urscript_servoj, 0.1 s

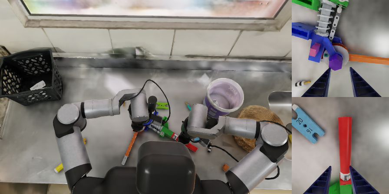R joints -88 -73 80 -130 92 -74 -69, 280 -168 55, -2 -4 -100, -85 53 0, 37. L joints -90 46 -67 -106 89 91 110, 333 61 86, -1 -3 -100, -98 19 0, 39. Camera 7 32 1181, 40 0 -92, 3 -100 1
servoj([-1.5350, -1.2749, 1.3933, -2.2628, 1.6089, -1.2970, -1.2114]) # right
rq_move(164) # right
servoj([-1.5645, 0.8094, -1.1749, -1.8506, 1.5512, 1.5834, 1.9114]) # left
rq_move(158) # left

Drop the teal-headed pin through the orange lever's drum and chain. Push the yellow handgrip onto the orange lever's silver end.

servoj([-1.6327, -1.2251, 1.4028, -2.1016, 1.5127, -1.3646, -1.2372]) # right
rq_move(165) # right
servoj([-1.5897, 0.9002, -1.1524, -1.9598, 1.6028, 1.6490, 1.7847]) # left
rq_move(156) # left
